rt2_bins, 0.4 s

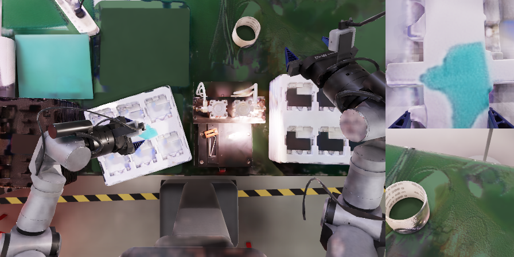R 544 -307 207, 80 23 -56, 27 -96 -1, 103. L 308 191 21, 16 -51 -85, -95 -30 0, 61. Camera 302 -7 821, 2 1 -100, -1 -100 -1

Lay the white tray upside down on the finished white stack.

0 113 128 138 107 113 139 119 131 128 151 128 129 128 206
